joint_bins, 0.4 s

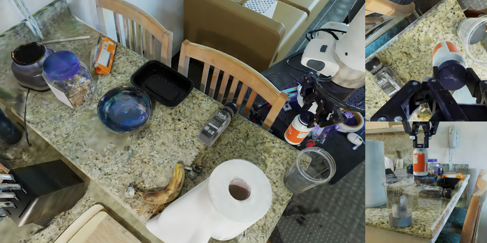R joints 26 -26 -6 -123 -4 100 38, 408 130 258, 2 -1 -100, 31 95 0, 40. Camera 868 250 831, -28 -42 -86, -83 55 0

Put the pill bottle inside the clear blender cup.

137 141 134 152 132 117 113 1
